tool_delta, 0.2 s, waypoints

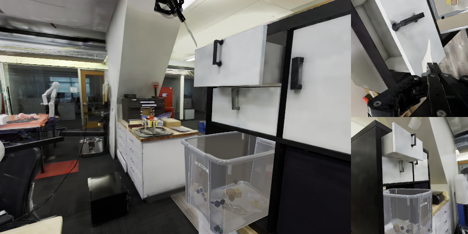R 18 -256 634, 60 72 33, -78 63 4, 2. Camera 542, 0 15 99, 100 -2 0

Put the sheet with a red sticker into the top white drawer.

R499439494503496511498
